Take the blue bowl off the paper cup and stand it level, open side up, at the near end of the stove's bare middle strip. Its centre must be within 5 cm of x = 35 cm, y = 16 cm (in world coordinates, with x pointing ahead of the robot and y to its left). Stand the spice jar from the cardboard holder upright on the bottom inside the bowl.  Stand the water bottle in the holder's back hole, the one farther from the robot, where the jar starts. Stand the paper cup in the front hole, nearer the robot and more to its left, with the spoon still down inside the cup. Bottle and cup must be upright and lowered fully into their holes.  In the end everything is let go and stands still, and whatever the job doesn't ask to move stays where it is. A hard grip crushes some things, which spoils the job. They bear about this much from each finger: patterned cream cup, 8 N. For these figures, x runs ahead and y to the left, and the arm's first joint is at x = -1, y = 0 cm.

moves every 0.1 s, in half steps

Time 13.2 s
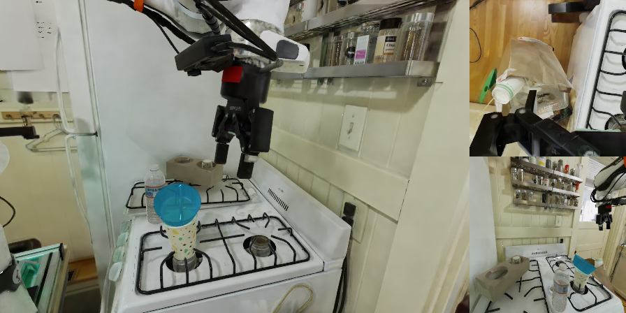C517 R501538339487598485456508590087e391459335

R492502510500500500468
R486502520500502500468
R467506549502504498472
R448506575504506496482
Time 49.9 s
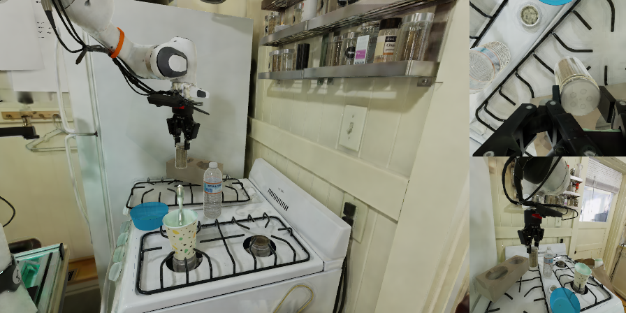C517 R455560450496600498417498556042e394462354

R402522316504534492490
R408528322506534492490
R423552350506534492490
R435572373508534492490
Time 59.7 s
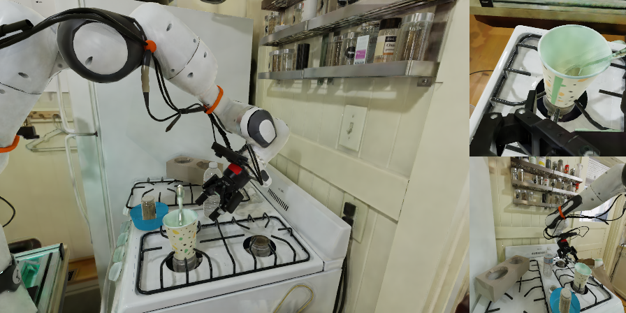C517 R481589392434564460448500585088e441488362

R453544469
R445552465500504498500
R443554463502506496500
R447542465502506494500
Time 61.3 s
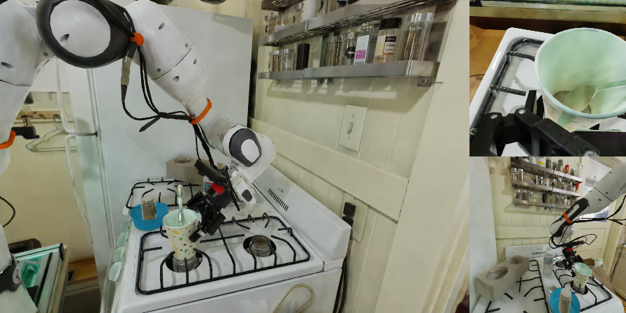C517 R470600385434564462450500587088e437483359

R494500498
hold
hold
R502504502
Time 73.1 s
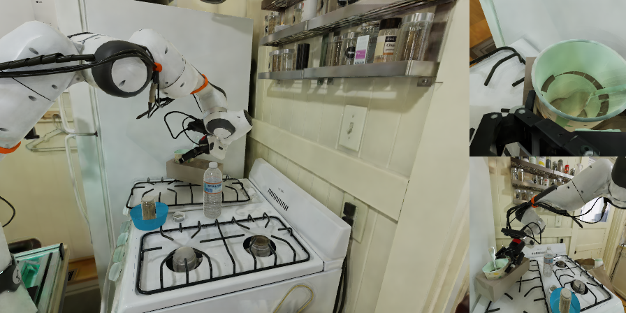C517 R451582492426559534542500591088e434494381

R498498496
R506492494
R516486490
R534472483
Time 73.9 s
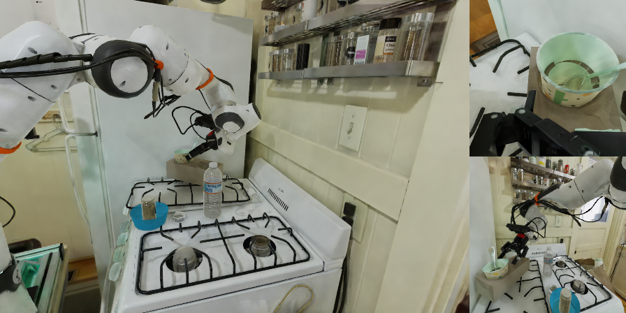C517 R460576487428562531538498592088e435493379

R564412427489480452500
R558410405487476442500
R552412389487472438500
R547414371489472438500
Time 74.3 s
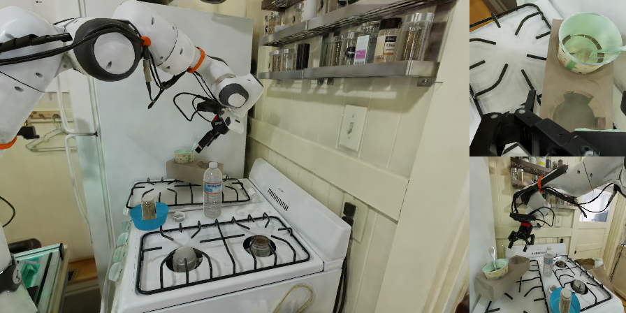C517 R470565477444580520526494597088e430486376

R543420357489472438500
R545424345489472438500
R547430341491472436500
R543448347493472436468
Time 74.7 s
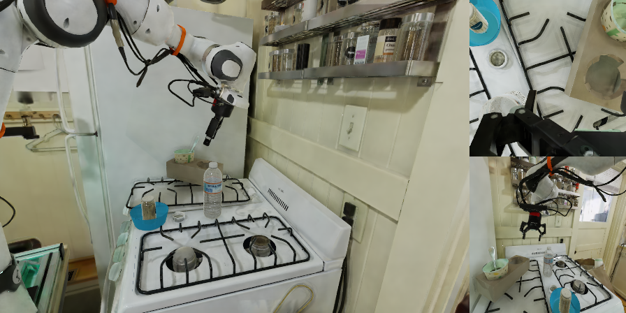C517 R480555457467594507509496599086e419474368

R539466353493472438468
R527486369493474446472
R520502386495478454482
R510508414497482464492
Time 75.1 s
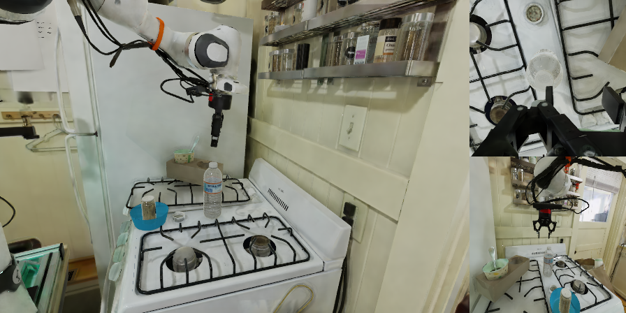C517 R487552441490600500497500600055e408466359

R503510436499486474500
R497504458502490482500
R495500474504494488500
R496496482504496490500
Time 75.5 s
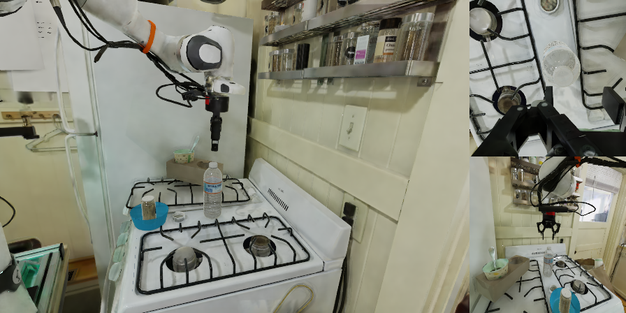C517 R487554436496600499493501600055e404463355

R496494486504498490500
R496494488504498492500
R496492488504498492500
R494494488502498494500
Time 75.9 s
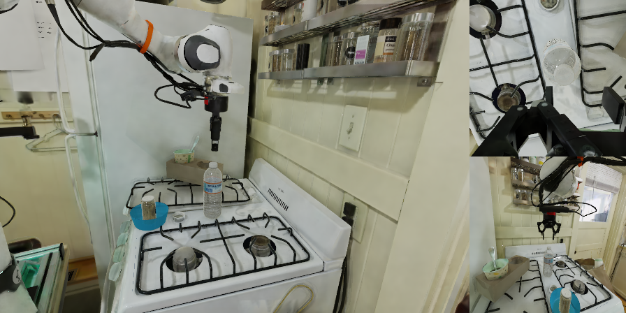C517 R487553435498600500493500600055e403463354

R494496490
R496500494
hold
hold
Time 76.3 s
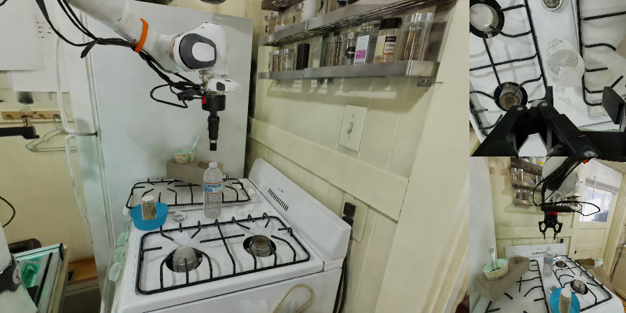C517 R486553434500600500492500600055e400462352

R504502504
R504502504
R504500504
R504500504
R504500504
R504500504
R504500504
R504500504
R504510504
R504518504
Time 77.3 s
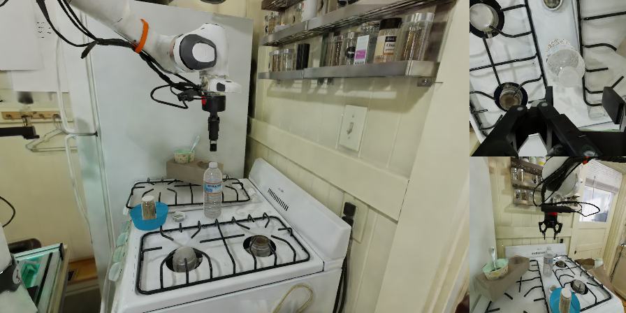C517 R486553434500600500492500600055e401462353

R504540502
R506558500
R504568498
R500572494
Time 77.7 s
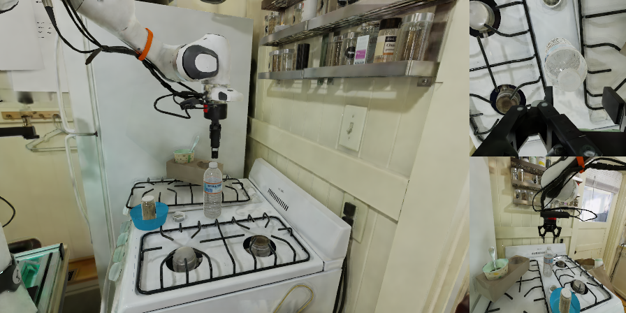C517 R488559435500600500492500600055e403463354

R498562494
R496552494
R494536494
R494524494
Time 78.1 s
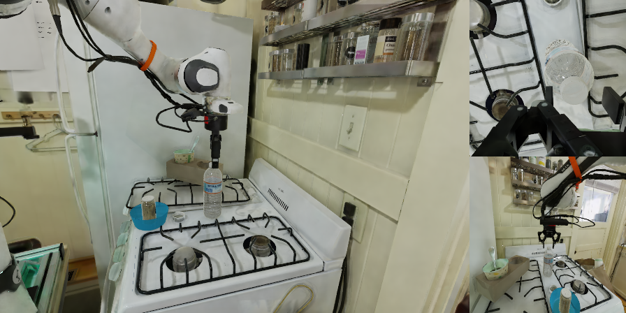C517 R488568435499600500492500600055e405464356

R494512494
R494506492
R494504492
R494502492
R494502492
R494502492
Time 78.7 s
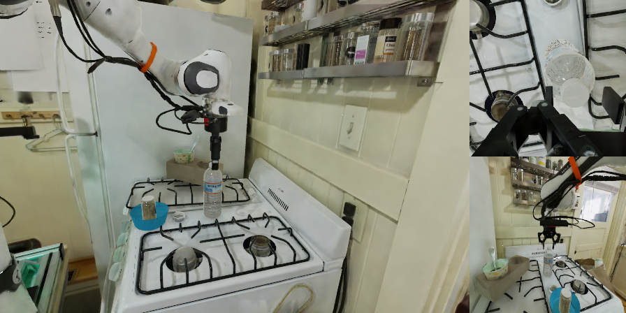C517 R488569435499600500492500600055e406464356

R494502492
R494500494
R494496494
R496494496
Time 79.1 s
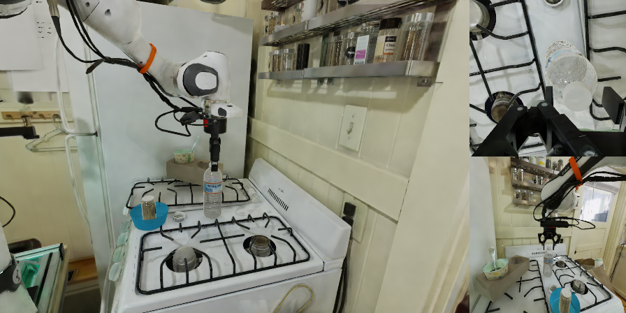C517 R488570434499600500492500600055e405464356

R498494496
R498496498
hold
hold
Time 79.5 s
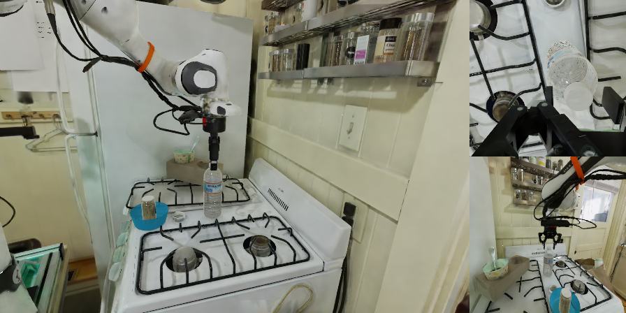C517 R487569434500600500492500600055e404464355

hold
R502502502500500500460
R502502502500500500460
R502502502500500500460
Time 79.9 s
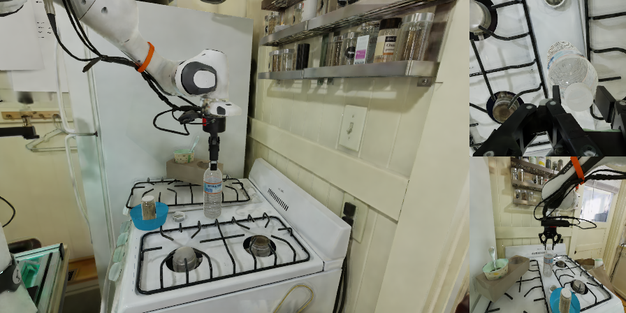C517 R487569434500600500492500600042e404464355

R502502502500500500460
R502502502500500500468
R502502502500500500473
R502502502500500500473
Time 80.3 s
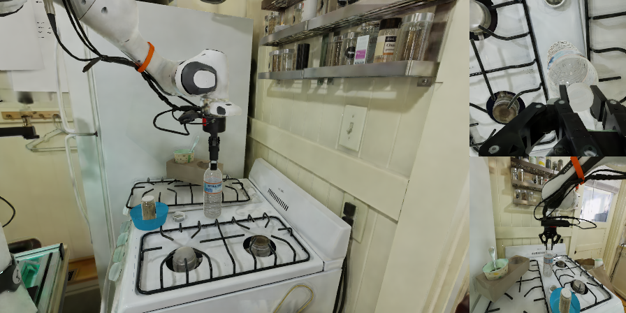C517 R487569434500600500492500600028e404464355

R502502502500500500473
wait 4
R502490502
R500480502
R500448502
R500418502
R500370500
R496330496
R490310502
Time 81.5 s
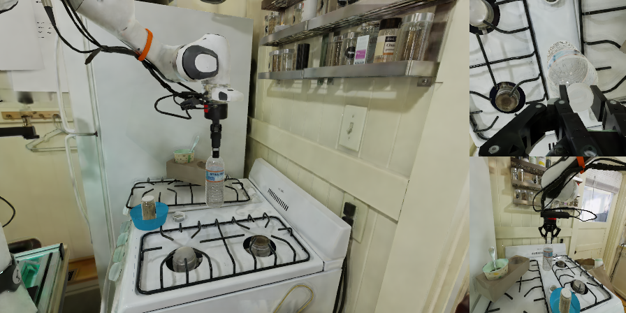C517 R489556435501600500492500600028e402463354

R486306508
R481332534
R473362561
R466406601
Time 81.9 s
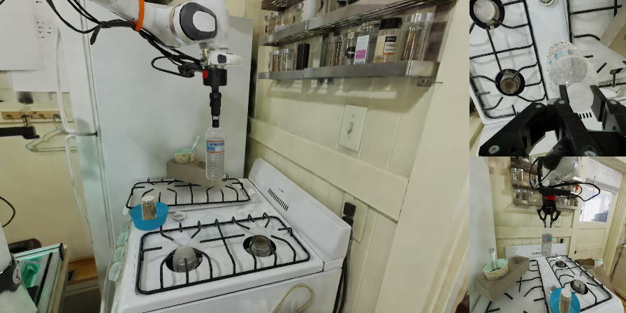C517 R488535437503600501491499600028e400462352

R463438633498502506490
R463466659496502506490
R468482673496502506490
R472488669496504506490
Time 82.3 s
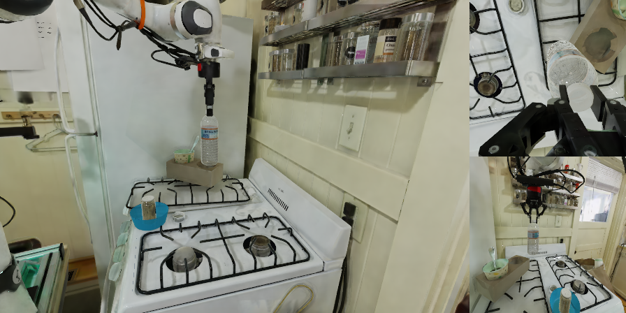C517 R481529457502600502490499600028e405466361

R477490659496504504490
R485500626496504504490
R490510600498504504490
R495512562498504504490
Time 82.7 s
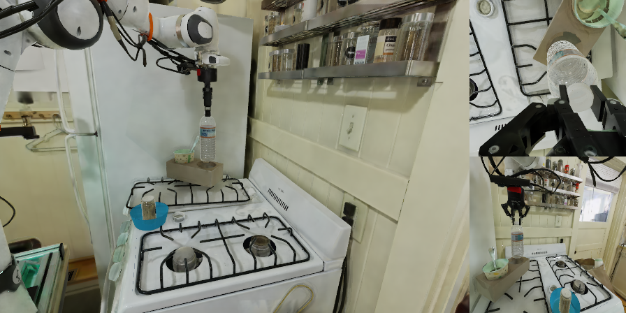C517 R477533479502600501491499600028e413475376

R499510532
R498496512
R496484502
R494474500
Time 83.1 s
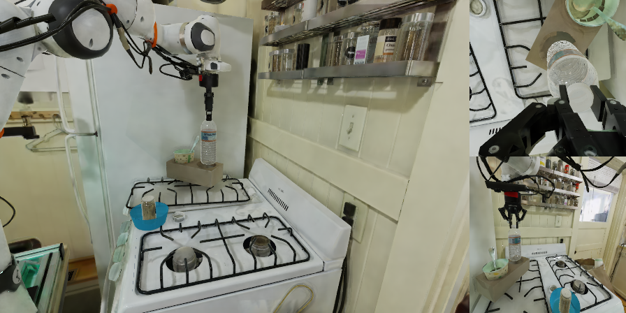C517 R478537482501600500491500600028e415478379

R494474498
R492474498
R492476498
R492480498
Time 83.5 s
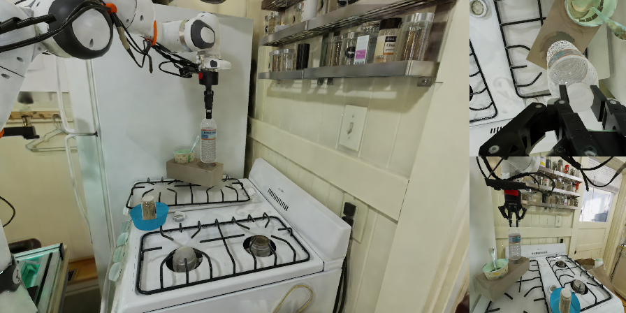C517 R478535482501600500492500600028e415478379

R494488500
R498496500
hold
R502504502
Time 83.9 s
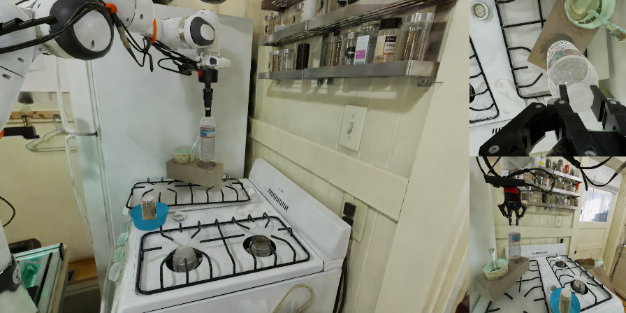C517 R477533482500600500492500600028e415479380

hold
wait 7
R498508494
R500518490
R500534490
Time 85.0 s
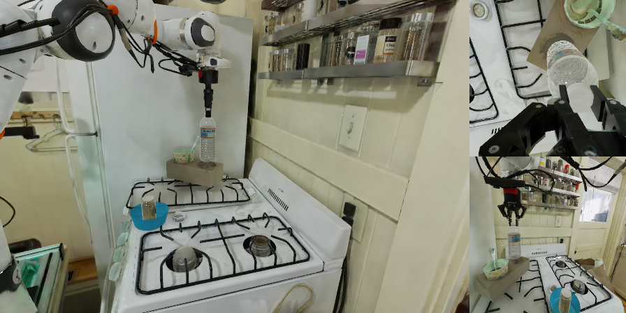C517 R477534482500600500492500600028e416479380

R500548490
R502564492
R504576494
R504582492
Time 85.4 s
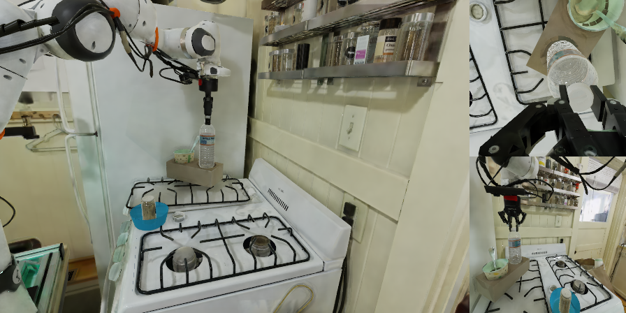C517 R477542482499600498492502600028e416479380

R502584492
R502574490
R502564490
R504546490
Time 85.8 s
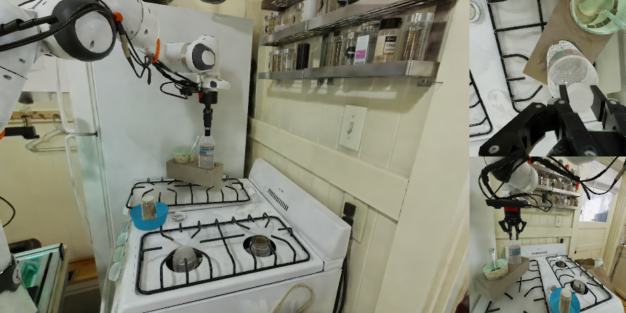C517 R476553482499600498492502600028e416479380

R504532490
R506518490
R506510490
R506506490
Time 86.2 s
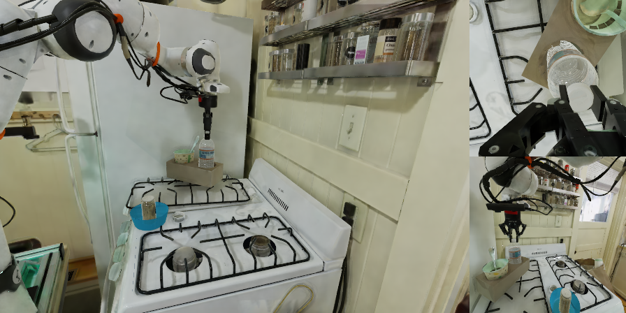C517 R476556482499600498491502600028e416479380

R506504490
R506504490
R506504490
R502504488
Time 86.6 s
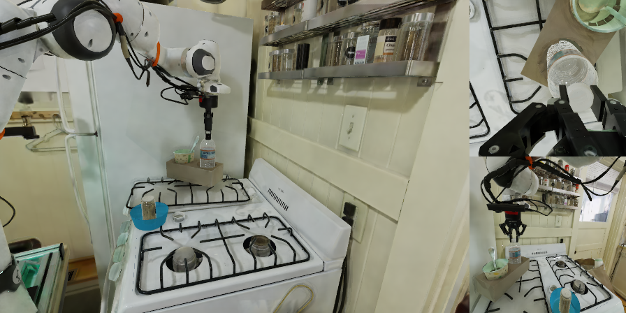C517 R477556482500600500492500600028e416479379

R498504488
R496502490
R496502494
hold
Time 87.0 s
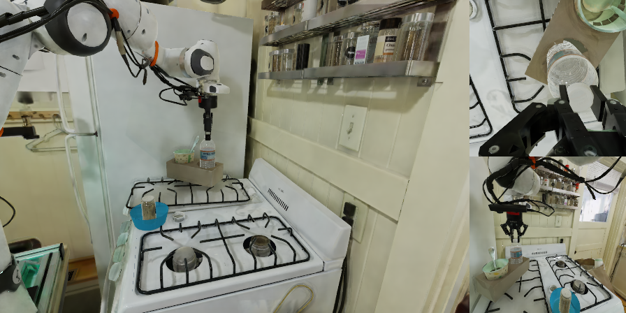C517 R477556481501600500492500600028e415477378

hold
R500502504
R500500506
R500500506
R500500506
R500500506
R500500506
R500500506
R500500506
R500500506500500502530
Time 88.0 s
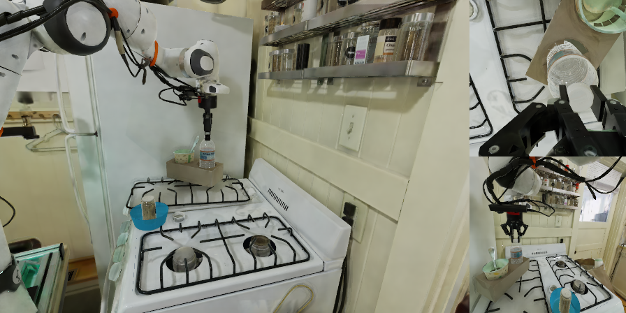C517 R477556480501600500492500600028e415477378

R500500504500500502530
R502500504500500502529
R500504502500500502521
R500510498498500502511
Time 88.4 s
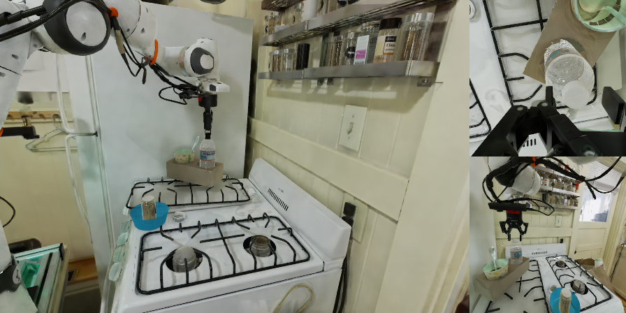C517 R477555481501600501493499600057e415477378

R500512498
R500510498
R500506498
hold
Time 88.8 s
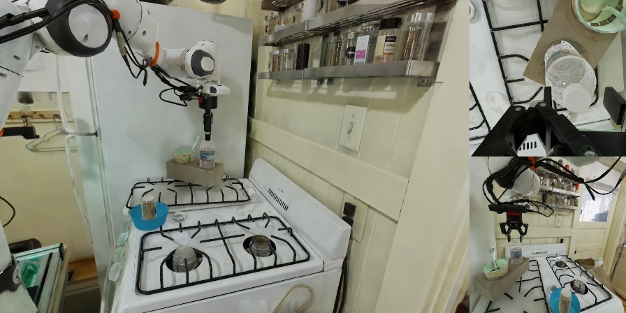C517 R477556481500600500493500600058e415477378

hold
R498496496
R498496496
R498498496
R498486498500498500530
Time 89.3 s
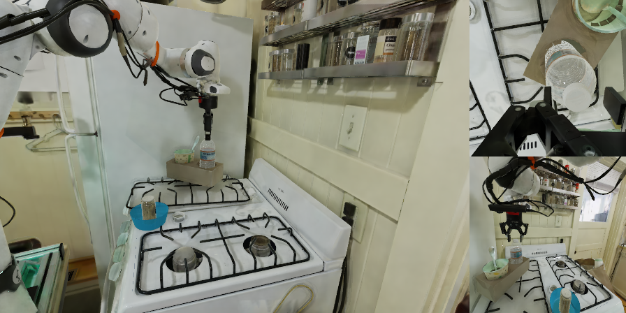C517 R477556481500600500493500600059e415478378

R498474500500498500530
R498440492500498500526
R498410484500498500517
R493398464500498500508
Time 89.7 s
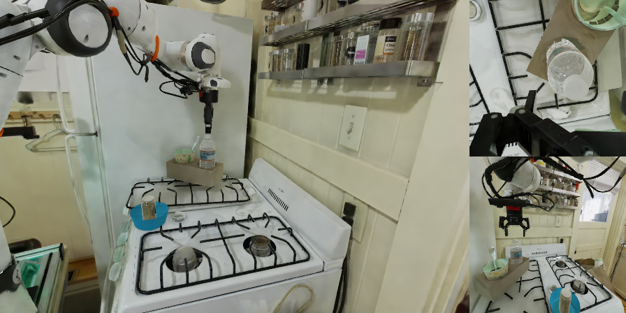C517 R477551481500600500493500600088e415477378

R491398446
R491422444
R493446450
R493474464
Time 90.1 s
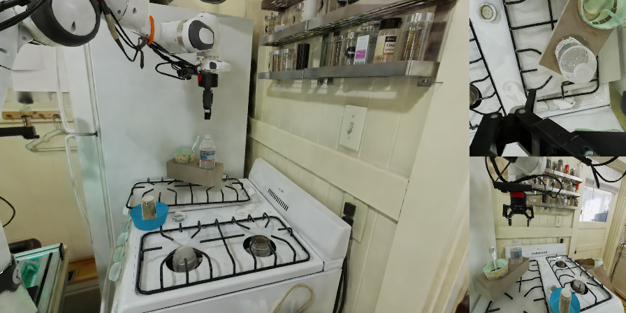C517 R477536475500600500494500600087e413474374

R491496476
R492506482
R492508484
R492506484
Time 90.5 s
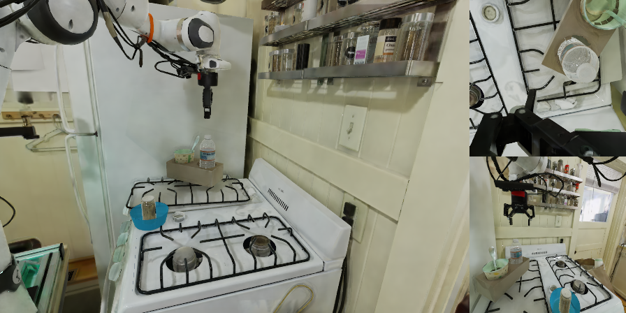C517 R477536474500600500494500600087e412473373

R494504486
R496502488
R498500492
hold
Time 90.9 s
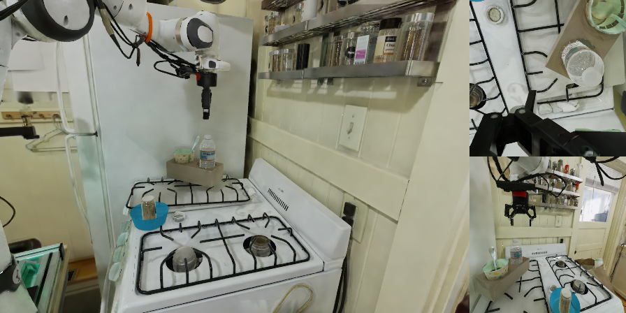C517 R476536472499600499492501600087e411472372

hold
R502500504
R502502506
R502502506
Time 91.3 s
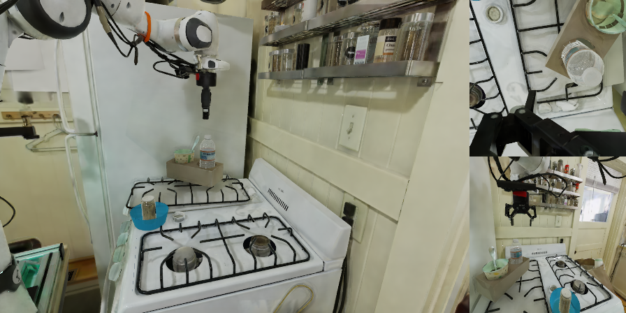C517 R476536472500600500492500600087e411471371

R502500504
hold
hold
hold
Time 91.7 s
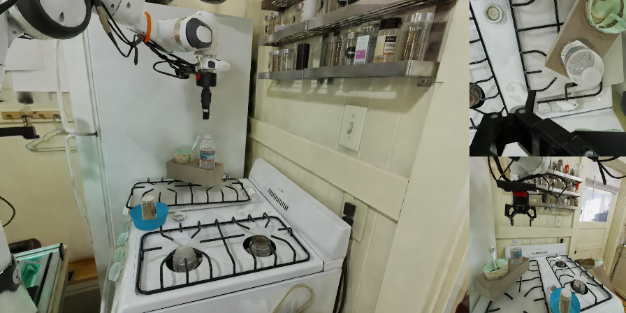C517 R476536472500600500492500600087e411471371

hold
hold
hold
hold
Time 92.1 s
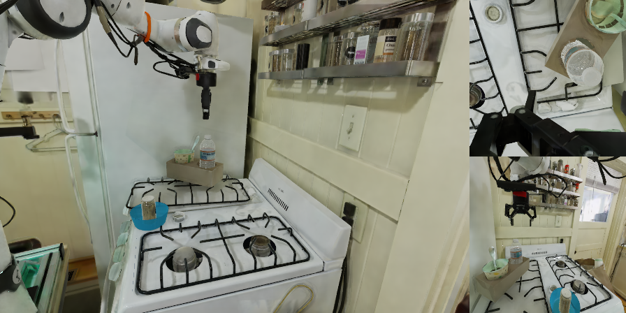C517 R476536472500600500492500600087e411471371

hold
hold
hold
hold
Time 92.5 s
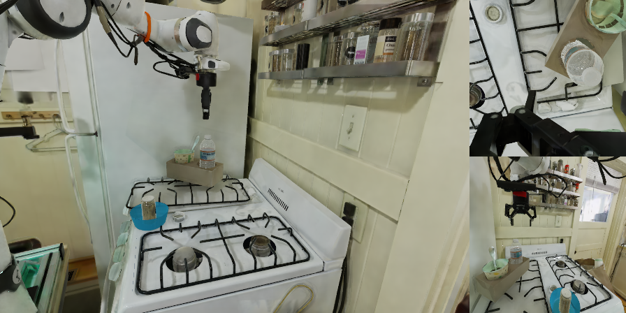C517 R476536472500600500492500600087e411471371

done
